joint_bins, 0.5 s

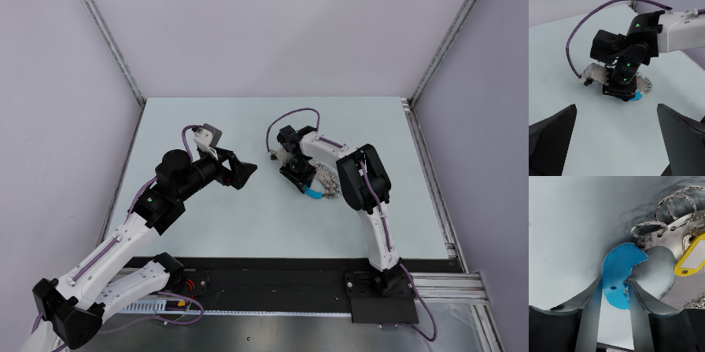R joints 32 129 98 -59 -1 -16, 333 -102 13, -1 0 -100, 75 -66 0, 27. L joints -33 50 46 -5 8 -13, 258 96 301, 73 -67 -14, -63 -74 25, 85. Camera -171 14 939, 51 2 -86, 2 -100 -2

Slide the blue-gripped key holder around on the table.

127 120 113 135 129 163 0 128 128 128 128 128 128 255
